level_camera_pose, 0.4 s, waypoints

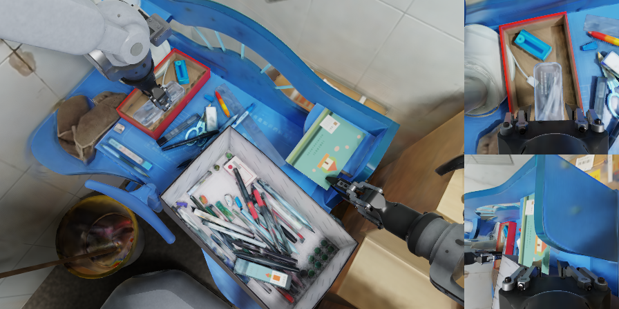R 196 635 156, -52 63 58, 56 76 -33, 26. L -172 742 382, 2 99 11, 75 6 -66, 56. Camera 780, 1 95 32, 100 -1 0
R549659289448563558556576467026 L457686346502599511575506434056

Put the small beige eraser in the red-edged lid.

R565640274452566558555574461026
